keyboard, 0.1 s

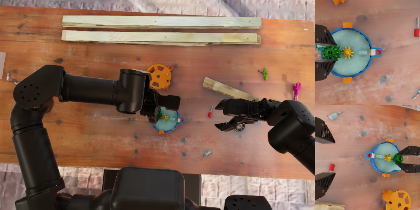R 238 992 182, -42 91 3, 7 0 100, 59. L -5 1058 205, 15 99 -3, -21 0 -98, 28. Camera 1122, 0 97 23, 100 0 0

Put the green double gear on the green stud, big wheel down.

L> f1 x28
